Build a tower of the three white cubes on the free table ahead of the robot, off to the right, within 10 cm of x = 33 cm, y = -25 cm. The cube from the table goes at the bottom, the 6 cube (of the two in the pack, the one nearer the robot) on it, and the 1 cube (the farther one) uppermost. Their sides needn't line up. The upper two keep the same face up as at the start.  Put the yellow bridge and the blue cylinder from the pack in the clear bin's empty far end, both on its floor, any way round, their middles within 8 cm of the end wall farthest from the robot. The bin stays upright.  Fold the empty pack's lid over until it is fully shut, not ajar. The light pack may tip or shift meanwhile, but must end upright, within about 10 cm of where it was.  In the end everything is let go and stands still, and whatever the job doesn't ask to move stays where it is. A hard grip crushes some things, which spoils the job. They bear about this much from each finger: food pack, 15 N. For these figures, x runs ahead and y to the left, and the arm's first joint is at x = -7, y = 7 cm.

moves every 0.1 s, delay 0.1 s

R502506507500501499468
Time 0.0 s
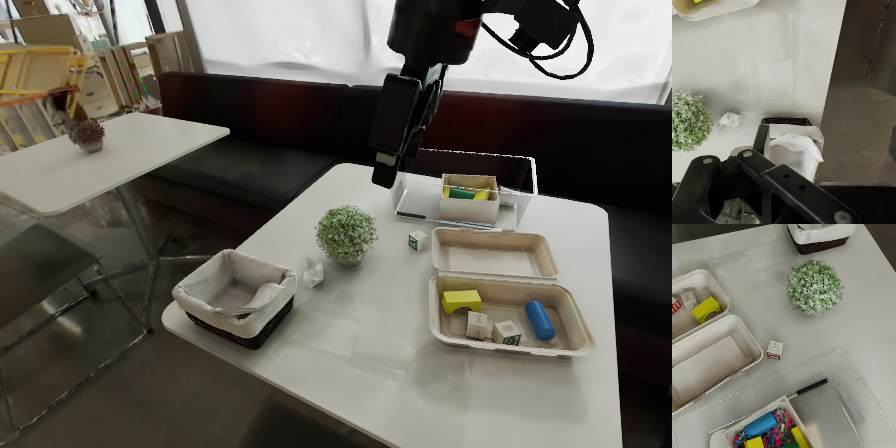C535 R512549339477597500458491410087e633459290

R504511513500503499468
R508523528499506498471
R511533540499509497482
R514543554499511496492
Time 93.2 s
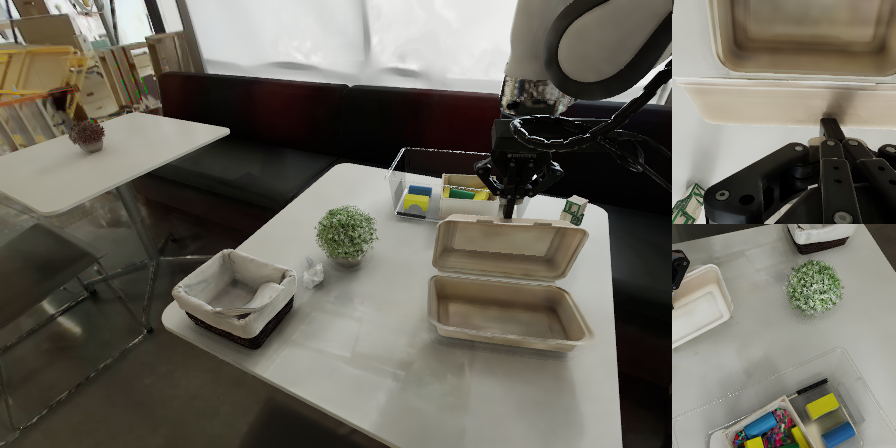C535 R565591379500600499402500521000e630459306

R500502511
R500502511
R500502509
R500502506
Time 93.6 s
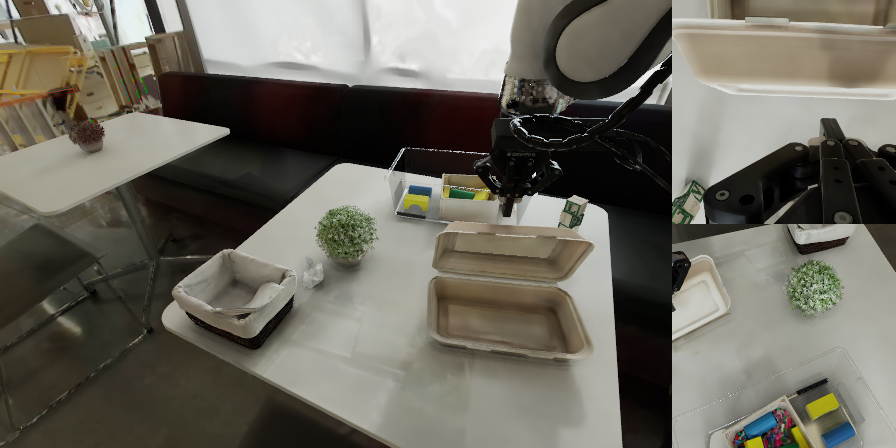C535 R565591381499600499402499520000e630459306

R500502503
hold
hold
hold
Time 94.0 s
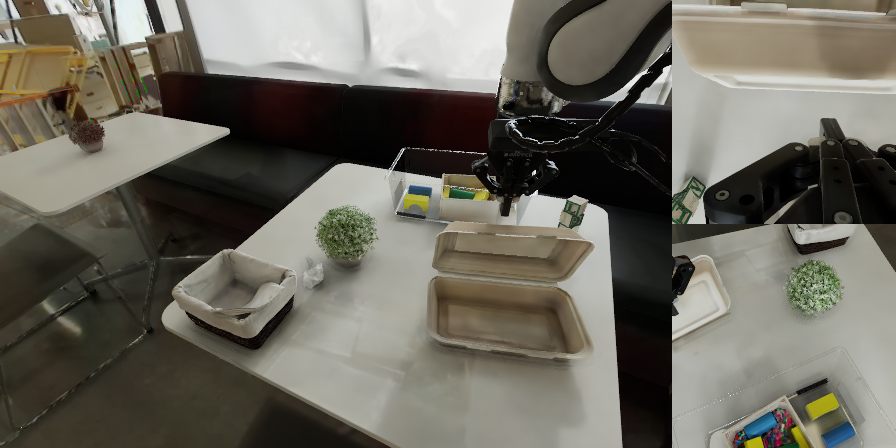C535 R565592382500600500402500520000e628459307

R499498499
R499498499
R499499499
R500499498
R500499498
R500499498
R500499498
R497501487
R494503476500501500500
R492507463
R490510453501503500500
R492510458501504501500
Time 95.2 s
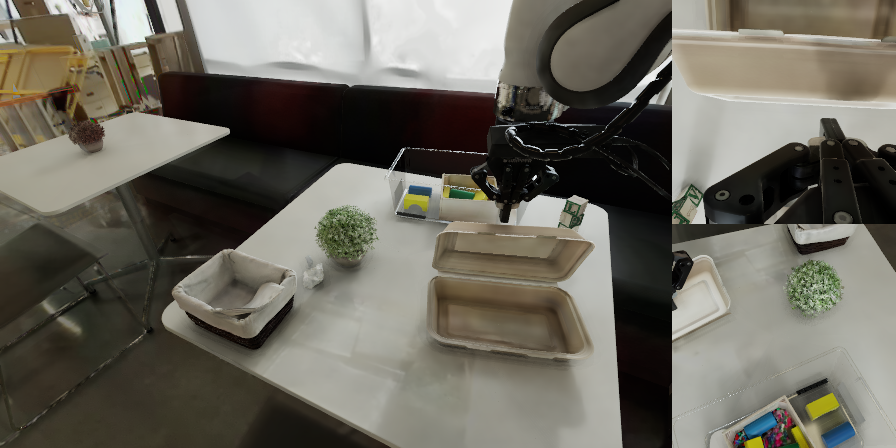C535 R564593377501600499402501519000e628459306

R493514458501503501500
R494519459502503501500
R495518464
R494522464
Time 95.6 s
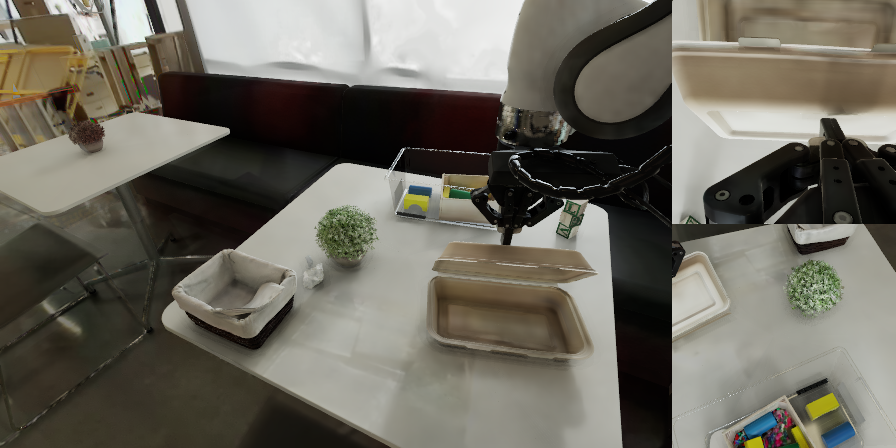C535 R561597366500600499402500520000e629459304

R495523467
R496522472
R496522477
R497522482
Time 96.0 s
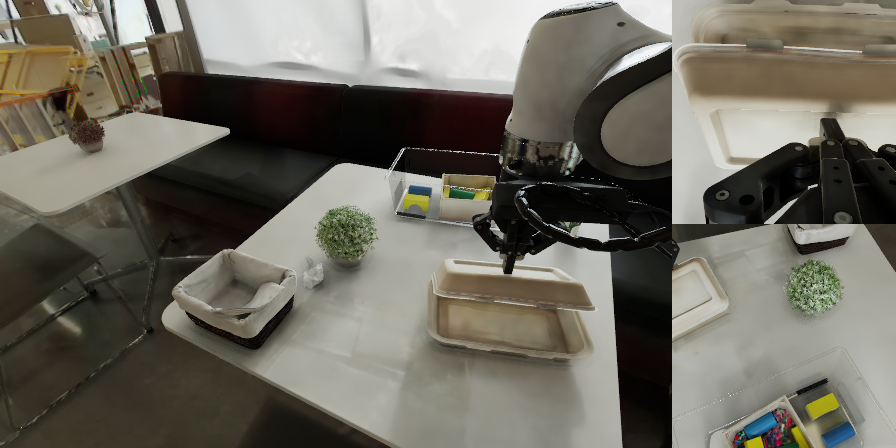C535 R559603357499600500402499521000e628459304

R497521485
R497519486
R497515489
R497513491
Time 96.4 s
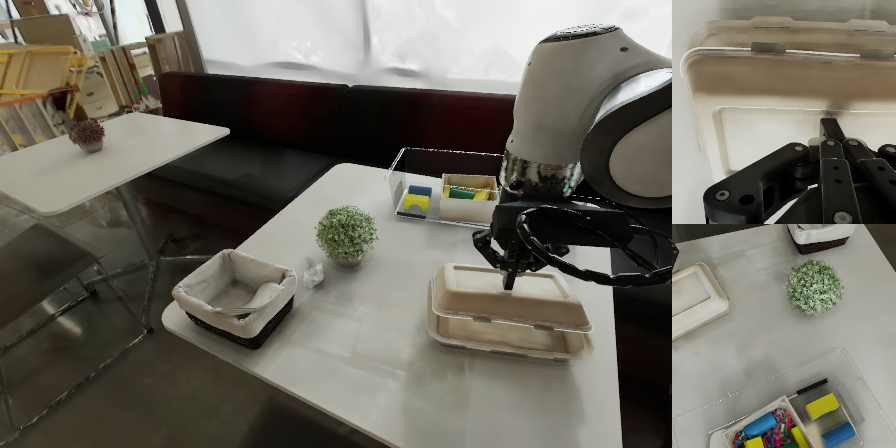C535 R559607354499600500402499520000e624459305

R498513493
R498513494
R498514494
R498515494
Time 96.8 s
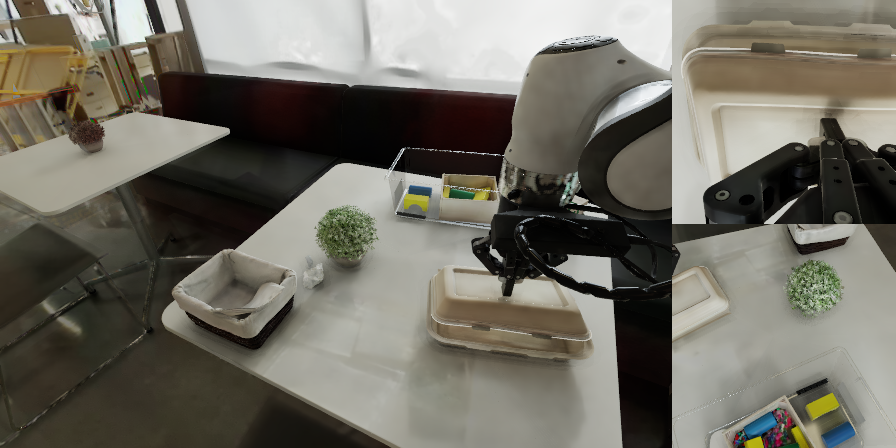C535 R559610353499600500402499521000e622459306

R498512494
R499510495
R499507495
R498505495
